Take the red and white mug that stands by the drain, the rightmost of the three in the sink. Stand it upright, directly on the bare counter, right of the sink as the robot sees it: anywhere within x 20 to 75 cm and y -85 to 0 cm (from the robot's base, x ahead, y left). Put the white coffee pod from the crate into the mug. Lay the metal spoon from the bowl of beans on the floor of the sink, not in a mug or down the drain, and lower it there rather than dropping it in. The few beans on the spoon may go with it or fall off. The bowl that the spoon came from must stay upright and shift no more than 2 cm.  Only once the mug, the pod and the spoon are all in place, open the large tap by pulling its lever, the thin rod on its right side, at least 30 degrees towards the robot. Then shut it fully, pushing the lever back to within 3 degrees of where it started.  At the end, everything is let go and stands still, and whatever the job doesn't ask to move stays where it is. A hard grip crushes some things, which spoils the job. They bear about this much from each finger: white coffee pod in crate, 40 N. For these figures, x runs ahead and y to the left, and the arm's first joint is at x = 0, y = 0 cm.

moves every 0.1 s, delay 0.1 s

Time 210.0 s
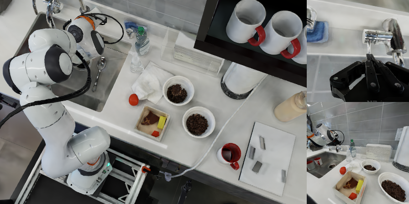C573 R430817464511568572402496519000e409709340

R503509514
R502508511
R501508509
R501508507
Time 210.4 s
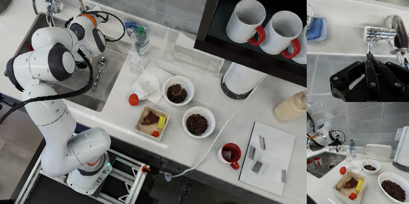C573 R431818467511568573402496519000e410711342

R500509506
R500509506
R500509505
R500509505
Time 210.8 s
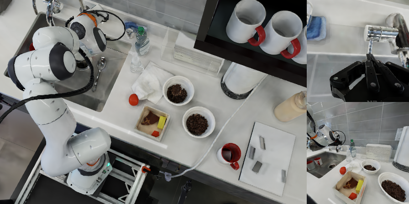C573 R431819469511568573402496519000e411711343

R500509505
R500509505
R500510505
R500510505497500501500
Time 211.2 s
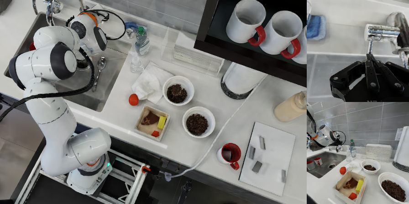C573 R432819470511567573402497519000e411712344

R500510505497500501500
R500510505497500501500
R500510505497500502500
R500510504497500502500
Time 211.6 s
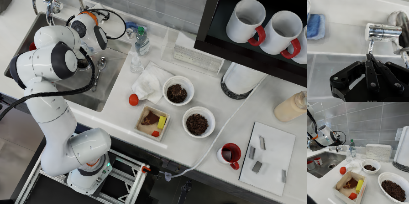C573 R432820471512568573402497519000e411713344

R500510503497500502500
R499509502
R499509501
R499508500
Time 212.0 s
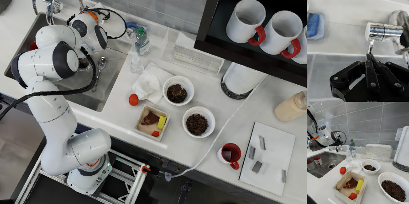C573 R432820472511568573402497519000e412714345

R499508500
R499508500
R499508500
R499508500
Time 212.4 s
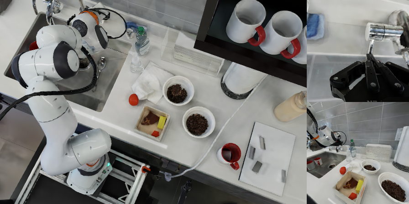C573 R432820472511568573402496519000e412714345

R499508500
R499508500
R499508500
R499508500
R499508500
R499497488498500501540
R499486476498500501540
R500475463498500501540
R500464452498500501540
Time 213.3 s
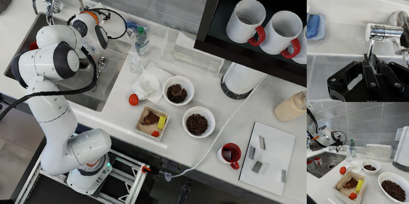C573 R433820471511568572402496519016e412712344

R499456445498500501538
R497454440498499501530
R497466450498499501520
R497480461497499501511
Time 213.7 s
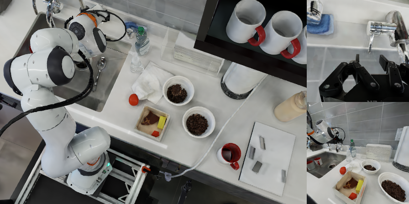C573 R433809462512567573402496519053e412704336

R498491472497499501500
R499497480
R500497485
R499496487
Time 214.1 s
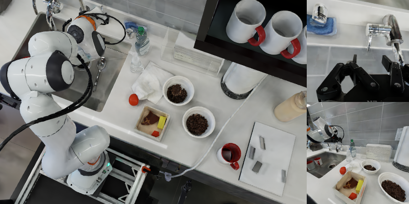C573 R433807457511568572402496519060e413699330

R499495489
R499495492
R500497495
R501498499
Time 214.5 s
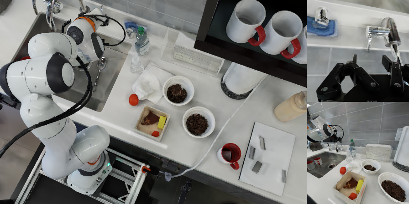C573 R433806454510569571402496518060e414697328

hold
R501501502
R501501503
R501502503
R501501503
R501501503
R500501503
R501501503
R501501503
R500501503
R500501503
R500501503
R500501503
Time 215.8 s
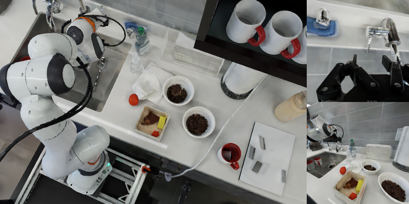C573 R433805453510570571402496519060e414697327

R500501502
hold
hold
hold
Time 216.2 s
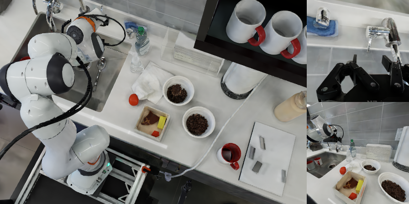C573 R433806454511570571402496518060e414697328

hold
hold
hold
hold
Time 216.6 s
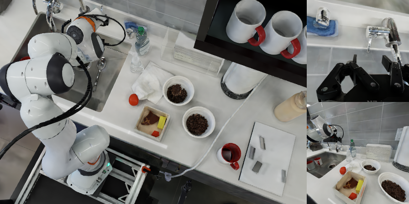C573 R433806454511570571402496518060e414697328

done
